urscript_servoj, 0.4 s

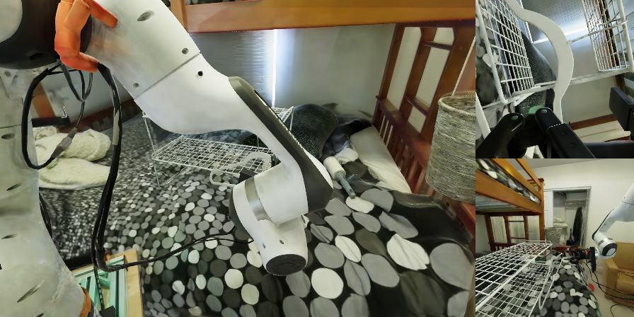R joints 23 14 -33 -140 108 94 -47, 553 151 260, 45 89 -4, 25 -8 96, 55. Camera 238 -361 626, 33 81 -49, 91 -40 -5
servoj([0.4022, 0.2387, -0.5816, -2.4380, 1.8863, 1.6371, -0.8154])
rq_move(97)

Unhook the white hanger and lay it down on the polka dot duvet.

servoj([0.4914, 0.2362, -0.4913, -2.4067, 2.0298, 1.7976, -0.8148])
